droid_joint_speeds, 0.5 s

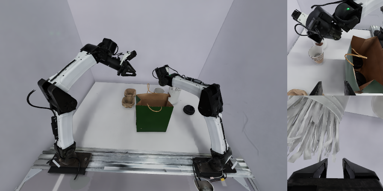R joints 35 127 115 -31 54 15, 536 -188 233, 81 -41 -41, 28 90 -35, 25. L joints -28 114 133 -64 45 34, 365 73 380, 11 -85 -51, -99 -14 1, 30. Camera -177 12 696, 74 0 -67, 3 -100 3

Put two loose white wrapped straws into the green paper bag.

[-0.05, 0.06, 0.05, 0.03, -0.03, -0.03, 0.72, 0.00, 0.00, 0.00, 0.00, 0.00, 0.00, 0.68]
